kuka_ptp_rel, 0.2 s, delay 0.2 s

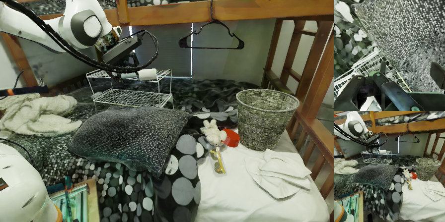R joints 31 -26 14 -137 -2 137 -51, 374 366 450, 39 21 -90, -91 -9 -41, 68. Camera 241 -357 669, 33 81 -48, 91 -41 -6

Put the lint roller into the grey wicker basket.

PTP_REL {A1 2.35, A2 1.69, A3 -0.18, A4 0.33, A5 -0.28, A6 3.57, A7 -5.65}
GRIP(67.4)
